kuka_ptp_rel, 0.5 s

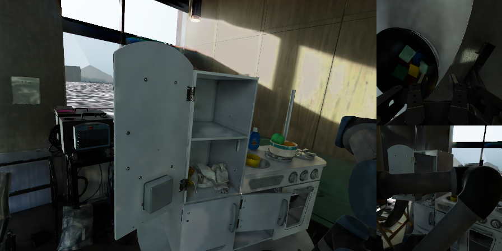R joints -250 -6 133 -218 -74 4, 289 -204 114, 27 8 -96, -92 -26 -28, 38. Camera 143 510 780, 78 -59 -21, -59 -80 8

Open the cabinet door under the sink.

PTP_REL {A1 0.01, A2 0.06, A3 -0.02, A4 -0.04, A5 0.00, A6 0.01}
GRIP(38.0)
